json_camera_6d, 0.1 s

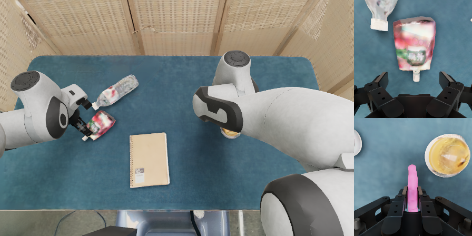R 162 -37 864, 0 38 92, 15 91 -38, 15. L -368 30 813, 1 37 93, 73 63 -26, 85. Camera 851, 0 -38 -93
{"right": {"position": [0.162, -0.037, 0.864], "rotation": [0.988, -0.143, 0.057, 0.154, 0.914, -0.376], "gripper": 0.015}, "left": {"position": [-0.368, 0.030, 0.813], "rotation": [0.679, -0.683, 0.268, 0.734, 0.628, -0.259], "gripper": 0.085}}

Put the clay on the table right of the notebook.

{"right": {"position": [0.141, -0.010, 0.853], "rotation": [0.954, -0.278, 0.110, 0.299, 0.885, -0.357], "gripper": 0.000}, "left": {"position": [-0.368, 0.030, 0.812], "rotation": [0.679, -0.683, 0.269, 0.734, 0.628, -0.258], "gripper": 0.085}}
